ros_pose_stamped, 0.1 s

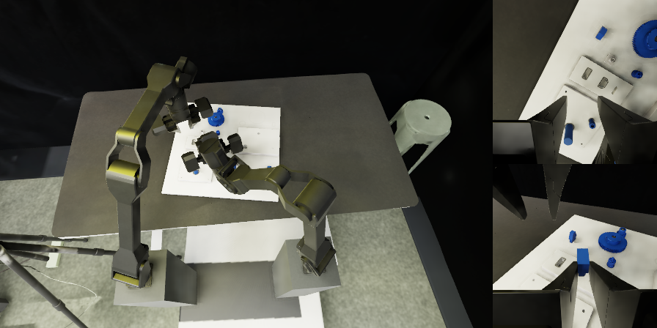R 383 45 90, 85 33 -41, 36 -93 0, 9. L 419 110 124, 9 4 -100, 35 -94 -1, 31. Camera -115 -49 865, 47 -3 -88, -8 -100 0
right_pose: {position: {x: 0.3827, y: 0.0451, z: 0.0900}, orientation: {x: -0.826, y: -0.155, z: -0.534, w: 0.098}}
right_gripper: {position: 0.0089}
left_pose: {position: {x: 0.4189, y: 0.1105, z: 0.1240}, orientation: {x: -0.982, y: -0.180, z: -0.048, w: 0.013}}
left_gripper: {position: 0.0309}

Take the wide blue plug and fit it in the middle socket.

right_pose: {position: {x: 0.3840, y: 0.0438, z: 0.0902}, orientation: {x: -0.826, y: -0.153, z: -0.534, w: 0.097}}
right_gripper: {position: 0.0000}
left_pose: {position: {x: 0.4198, y: 0.0979, z: 0.1195}, orientation: {x: -0.982, y: -0.181, z: -0.048, w: 0.012}}
left_gripper: {position: 0.0323}
